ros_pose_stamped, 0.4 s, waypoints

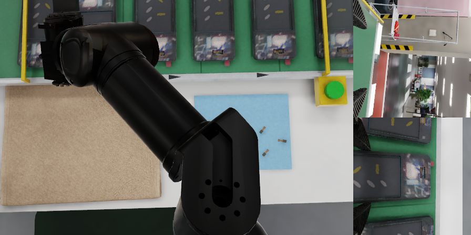R 605 -20 46, 38 0 -92, 1 -100 0, 86. L 497 362 165, 100 9 -4, 9 -99 8, 95. Camera 341 -201 840, 12 2 -99, -2 -100 -3
right_pose: {position: {x: 0.6049, y: -0.0200, z: 0.0457}, orientation: {x: 0.981, y: 0.004, z: 0.195, w: 0.002}}
right_gripper: {position: 0.0860}
left_pose: {position: {x: 0.4967, y: 0.3615, z: 0.1648}, orientation: {x: -0.718, y: -0.059, z: -0.694, w: 0.004}}
left_gripper: {position: 0.0945}

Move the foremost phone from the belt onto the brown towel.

right_pose: {position: {x: 0.5854, y: -0.0219, z: 0.0844}, orientation: {x: 0.976, y: 0.087, z: 0.198, w: -0.021}}
right_gripper: {position: 0.0705}
left_gripper: {position: 0.0946}
